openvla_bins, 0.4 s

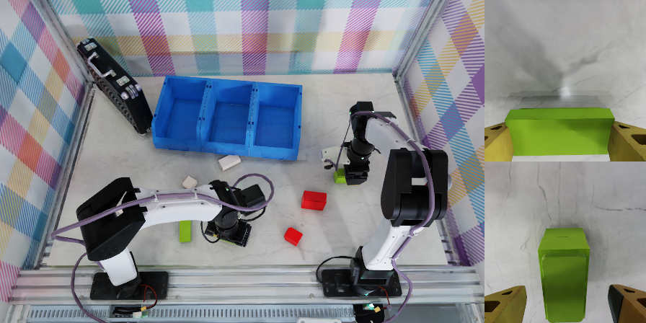R 319 27 1012, 2 49 87, -2 -87 49, 60. L -37 208 947, 2 50 87, 95 27 -18, 62. Camera 950, -2 -50 -87

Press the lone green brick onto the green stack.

107 122 108 161 111 159 160 132 101 114 127 175 100 57
